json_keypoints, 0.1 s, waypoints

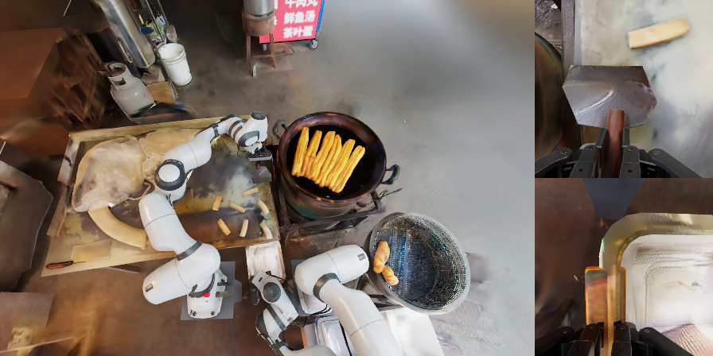R -20 -44 25, 13 2 -99, 98 12 13, 11. L 612 5 191, -13 5 -99, -11 99 6, 20. Camera -80 -31 1335, 46 -1 -89, -3 -100 0
{"right": {"points": [-35.5, -45.9, 144.1, -35.4, -45.9, 23.1, -4.5, -42.1, 27.2]}, "left": {"points": [627.8, 0.0, 310.1, 609.6, 25.3, 192.5, 613.9, -14.4, 190.1]}}

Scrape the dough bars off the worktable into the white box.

{"right": {"points": [-36.7, -46.6, 144.1, -30.5, -45.4, 23.9, -10.8, -42.9, 26.6]}, "left": {"points": [618.8, -2.5, 302.4, 604.9, 13.7, 183.9, 606.5, -6.5, 182.7]}}
